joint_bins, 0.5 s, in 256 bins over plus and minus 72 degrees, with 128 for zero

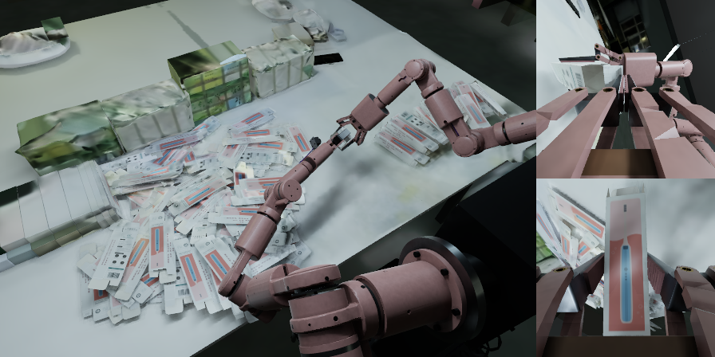R joints -45 107 114 -78 6 99 78, 532 -80 128, 26 45 -86, -90 -22 -38, 48. L joints -113 -83 133 -95 -78 16 -16, 476 -37 227, 29 -96 -1, -36 -13 92, 1. Camera -84 573 962, 55 -33 -77, -51 -86 0

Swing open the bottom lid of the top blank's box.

128 128 128 128 128 128 128 116 133 116 108 136 104 148 163 40
